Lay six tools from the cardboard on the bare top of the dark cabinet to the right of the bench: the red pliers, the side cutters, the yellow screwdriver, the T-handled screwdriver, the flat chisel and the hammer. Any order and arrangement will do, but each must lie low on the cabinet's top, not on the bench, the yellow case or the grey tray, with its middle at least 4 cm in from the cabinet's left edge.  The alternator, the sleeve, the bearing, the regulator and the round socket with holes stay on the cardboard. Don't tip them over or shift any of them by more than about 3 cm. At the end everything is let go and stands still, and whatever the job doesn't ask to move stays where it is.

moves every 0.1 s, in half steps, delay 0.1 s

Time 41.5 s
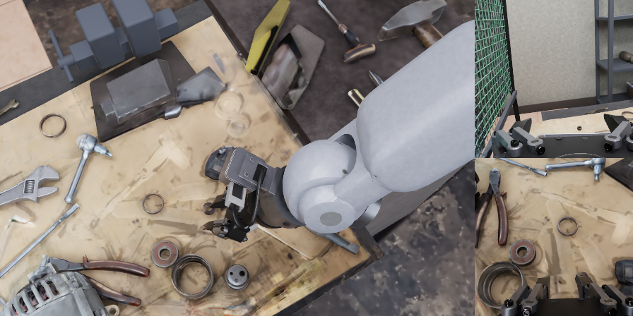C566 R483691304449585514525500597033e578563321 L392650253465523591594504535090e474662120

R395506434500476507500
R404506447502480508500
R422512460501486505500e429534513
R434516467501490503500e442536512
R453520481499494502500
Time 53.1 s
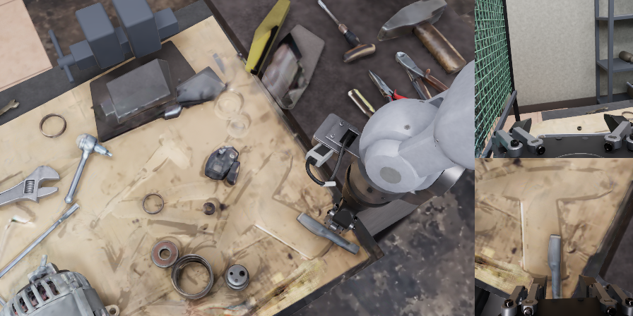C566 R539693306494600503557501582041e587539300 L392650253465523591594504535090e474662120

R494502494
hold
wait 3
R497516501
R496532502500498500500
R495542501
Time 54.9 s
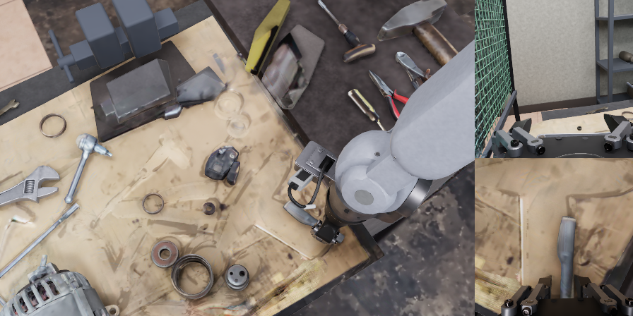C566 R537710306494600504555500584020e579554317 L392650253465523591594504535090e474662120

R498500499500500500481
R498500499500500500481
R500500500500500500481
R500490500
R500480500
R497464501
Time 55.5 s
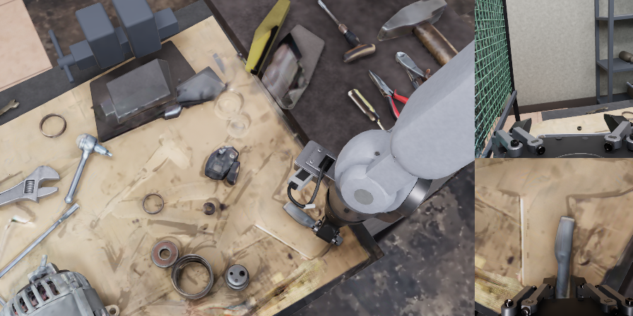C566 R537708306494600503555500584020e580552315 L392650253465523591594504535090e474662120

R499454502
R498454503
R499458502
R499476502
R499492502e513498494
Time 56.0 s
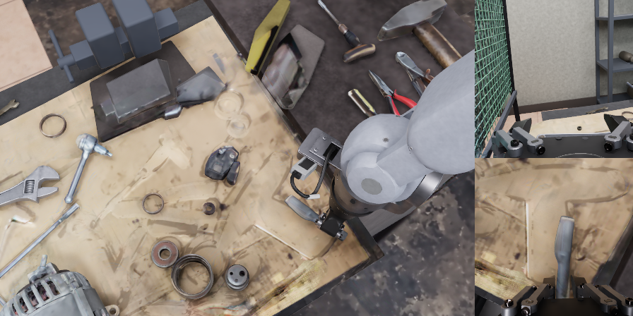C566 R537699306494600504555500584020e584545308 L392650253465523591594504535090e474662120

Re510504499
hold
R496498502
R496498502
hold
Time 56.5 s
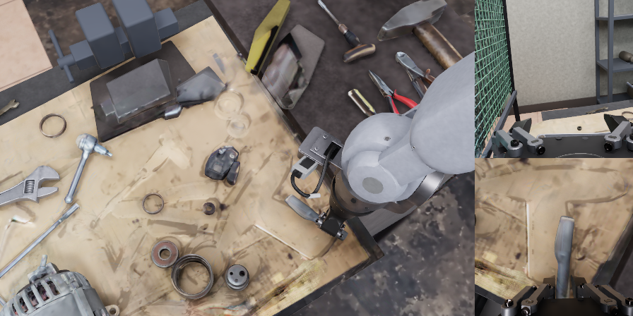C566 R537699306494600503555500584020e585544307 L392650253465523591594504535090e474662120

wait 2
R501484505
R505468510
R515464537500504500490
R525466559500508500490
R537476597502518501490
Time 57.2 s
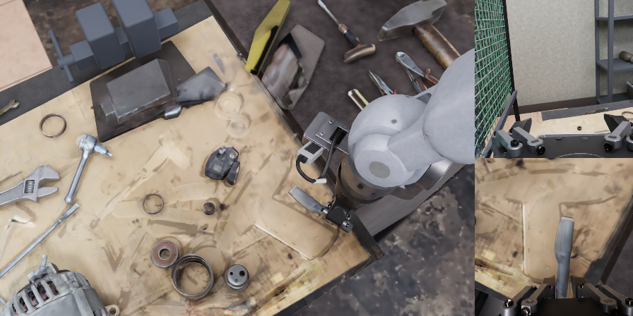C566 R540692312495600503556501583020e588541302 L392650253465523591594504535090e474662120

R544484613502526501490e498486485
R550496626503530499490e478492501
R554504628504530498490
R551522613501530498490
R543532599500526500490e474528543
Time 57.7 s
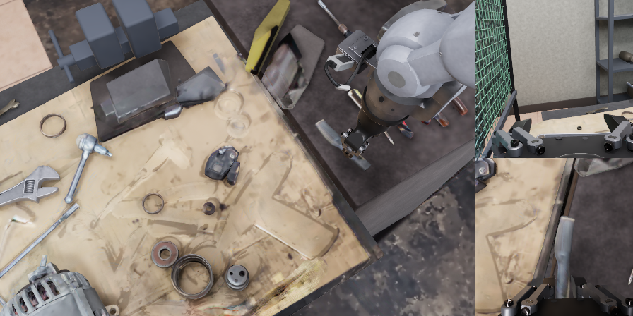C566 R551692340495600505575500567020e588542303 L392650253465523591594504535090e474662120

R534548575500522500490e462532547
R530558562501518498490
R519564535501510498490
R509562520
R502552504
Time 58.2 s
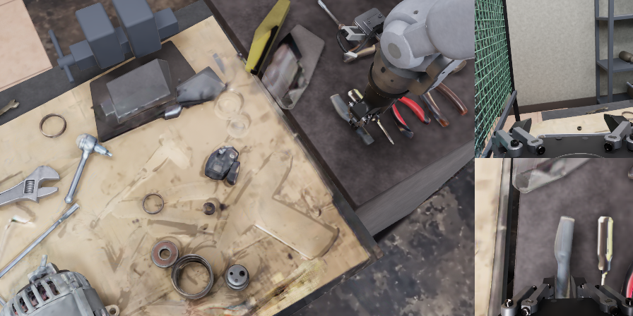C566 R557705353496600506582500557020e584551313 L392650253465523591594504535090e474662120

R503544502e477528526
R501530503e477518519
R502522501
R499512502499502502517
R500504500499502502517
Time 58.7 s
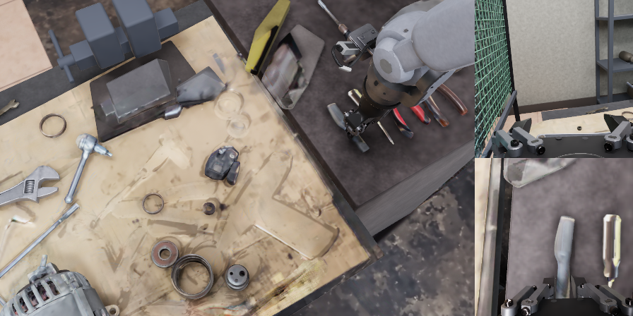C566 R557712353496600506582500557021e581556317 L392650253465523591594504535090e474662120

R500502500500500500514
R501502498500500500505
hold
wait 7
R500482500
R501464498
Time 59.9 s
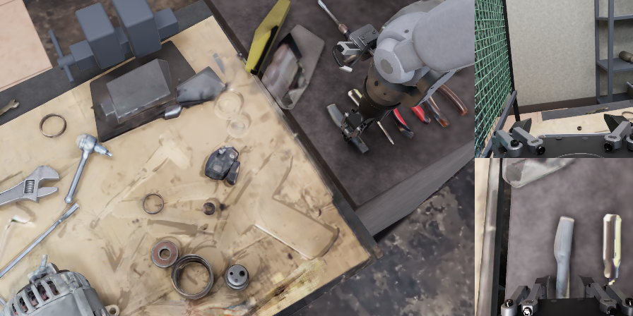C566 R557712353496600505583500556036e582554316 L392650253465523591594504535090e474662120

R500438500
R501422498
R500410500500500500540
R501404498500500500540e483430439
R500414500502500501540e471436443
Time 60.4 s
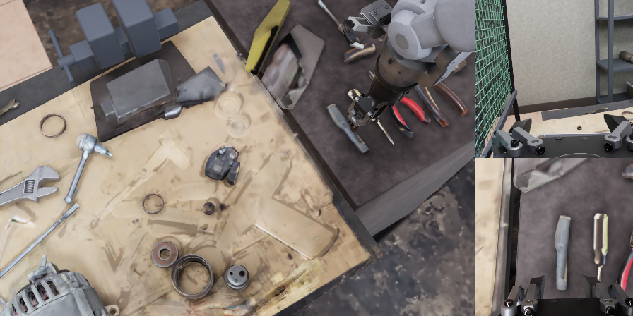C566 R558693352496600504582501557065e582543306 L392650253465523591594504535090e474662120

R504428500503500499524
R504448498501500498513
R501458498500500500504e467470469
R500476500e468480483
R503492502
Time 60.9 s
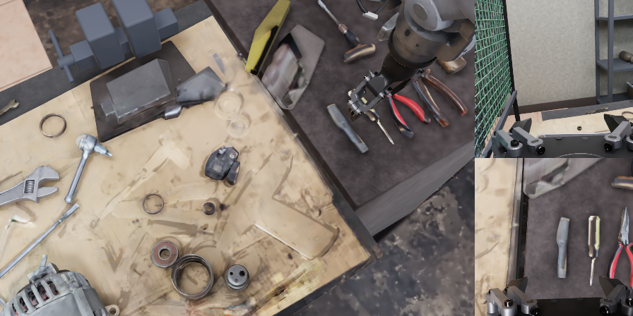C566 R558680351496600505582500557089e576533297 L392650253465523591594504535090e474662120

hold
hold
hold
hold
hold
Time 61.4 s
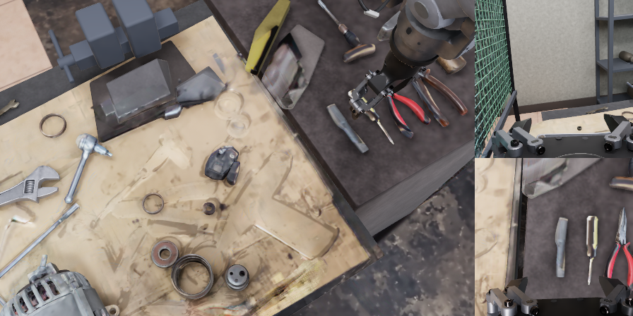C566 R558680351496600505582500557089e575533297 L392650253465523591594504535090e474662120

hold
hold
hold
hold
hold
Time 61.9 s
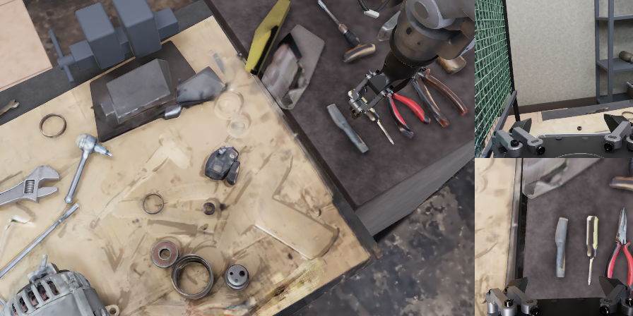C566 R558680351496600505582500557089e575533297 L392650253465523591594504535090e474662120

hold
hold
hold
